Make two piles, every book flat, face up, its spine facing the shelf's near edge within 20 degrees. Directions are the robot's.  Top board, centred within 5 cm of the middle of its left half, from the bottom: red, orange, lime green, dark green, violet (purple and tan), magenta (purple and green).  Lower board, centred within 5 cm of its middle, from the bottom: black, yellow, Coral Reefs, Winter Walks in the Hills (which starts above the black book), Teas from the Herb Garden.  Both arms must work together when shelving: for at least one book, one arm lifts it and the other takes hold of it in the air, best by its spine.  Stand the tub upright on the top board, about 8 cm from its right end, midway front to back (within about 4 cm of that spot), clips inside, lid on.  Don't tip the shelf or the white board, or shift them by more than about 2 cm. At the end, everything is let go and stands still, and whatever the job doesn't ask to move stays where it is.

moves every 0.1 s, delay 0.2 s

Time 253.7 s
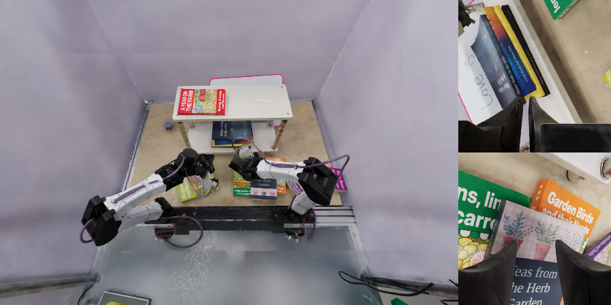C560 R541719355527568568581446522043 L486697354571556542455582465009

R516473511512516509500 L540527480500520501500
R516473511512516509500 L540528478500520501500
R516474511512517509500 L541526477500521501500
R515475511512515507500 L538521478501520500500
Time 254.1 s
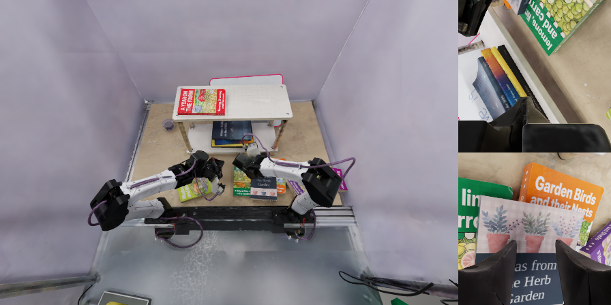C560 R546719353532572562588454507043 L498705351575559529447580473000

R516476510512516507500 L539520478501520499500
R516477510512516507500 L542515479502520498500
R516477511512515506500 L542511481502519497500
R516477510511515506500 L543512479502520497500
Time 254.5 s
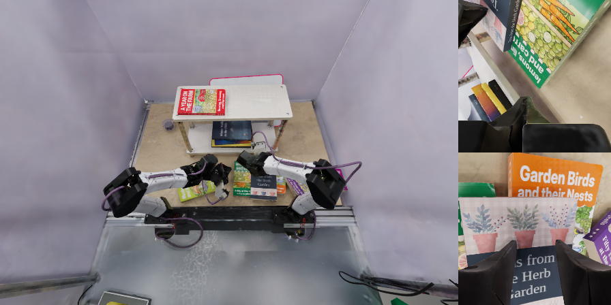C560 R549719351535575555592463492043 L507715346576563516440577479000

R517479509510515506500 L542515478502520497500
R516479510510514505500 L539514477502519497500
R518480509510516506505 L528508481501515497500
R519481508510518506505 L517500485501511496500
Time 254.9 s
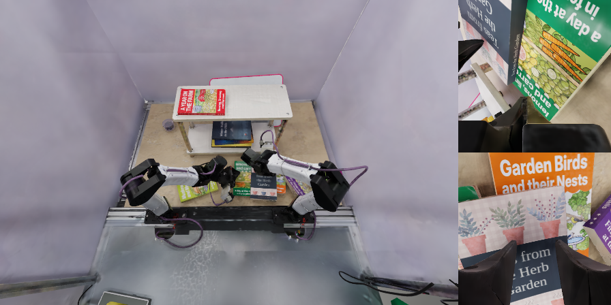C560 R553719349537580547592473473043 L519722342577564504437577490000

R521482506509520507505 L511494489500508496500
R523483505509521507500 L508495490500506497500
R523484504508521507500 L507497490499505498500
R523485503507521507500 L505499490499505498500
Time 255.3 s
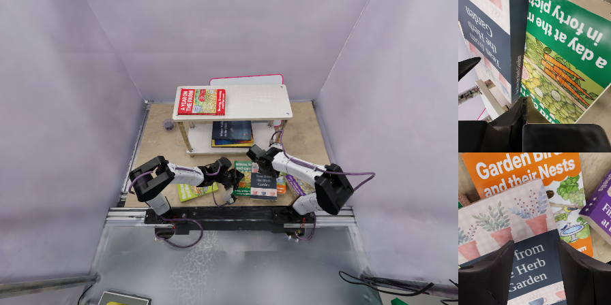C560 R556718347537585538587482454049 L522722341578563501437578495000

R522486503506521507500 L505499490499504498500
R522487502506521507500 L504500492499503499500
R521488501506521506500 L502501495
R521489501506520506500 L499503498
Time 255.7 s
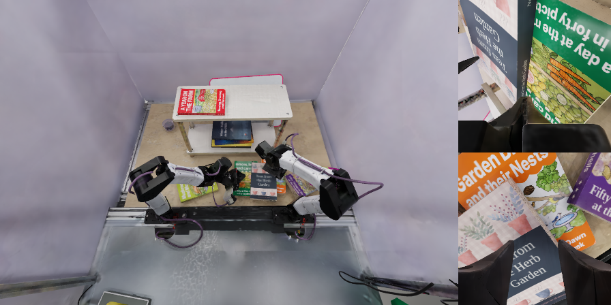C560 R560718344535590528576491435049 L523721339579561498439579496000

R521490501505520505500 L498503500
R521491501505520505500 L498503501
R520491500504520505500 L498503501
R520492500504520505500 L498502501
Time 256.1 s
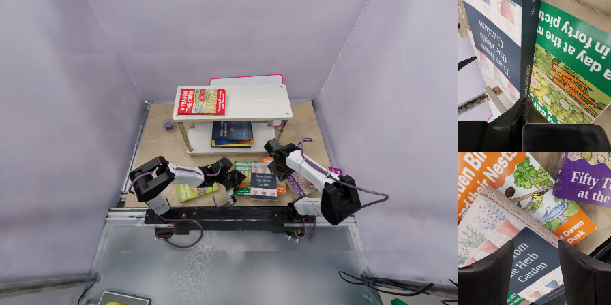C560 R563718342529594517557497418049 L524721338579561497439579497000

R519493499504519505500 L498502501
R519495499504519504500 L498501501
R518496498503519504500
R518496499503519504500 L499501501
